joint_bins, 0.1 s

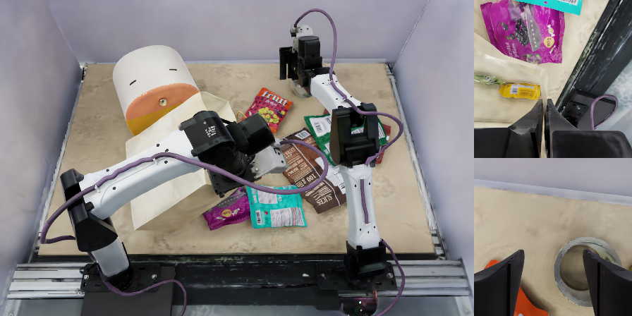R joints 10 143 119 -7 2 2, 662 -188 91, 85 12 -52, 14 -99 0, 66. L joints -63 99 106 -84 -2 8, 155 28 241, 13 -18 -97, -94 -32 -6, 2. Camera -171 0 972, 48 0 -87, -1 -100 0

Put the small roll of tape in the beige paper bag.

124 125 125 126 129 129 197 128 128 128 128 128 128 0
